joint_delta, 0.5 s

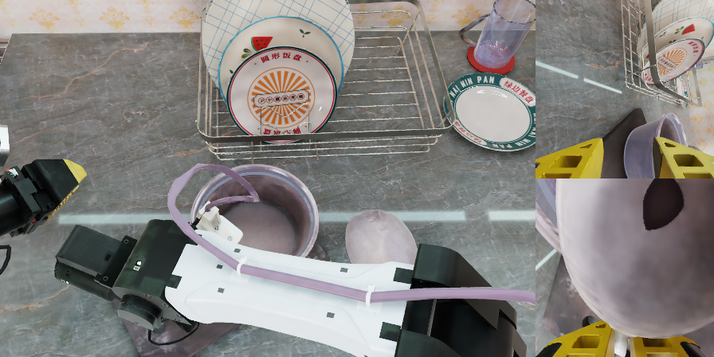R joints 70 127 107 -58 22 105, 221 123 80, 41 5 -91, -55 -78 -30, 7. L joints 19 71 34 -2 49 -30, 330 265 155, 69 -59 -42, -1 -59 81, 30. Camera -9 5 707, 52 0 -85, 0 -100 0

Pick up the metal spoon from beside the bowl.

R437268194883410433493 L494464475503595417500
